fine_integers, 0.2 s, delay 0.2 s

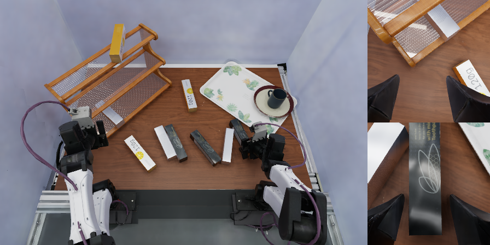R 243 -283 28, 76 29 -59, 35 -94 -2, 69. L 222 364 173, 81 15 -57, 18 -98 0, 69. Camera -168 16 966, 49 -1 -87, 0 -100 1
24269,-28294,2836,-26127,-4532,-13285,6898,22181,36390,17347,-27019,-2474,-14060,6906

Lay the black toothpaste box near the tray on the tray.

24853,-28242,3152,-25985,-4596,-13659,6822,22173,36394,17329,-27022,-2485,-14052,7006
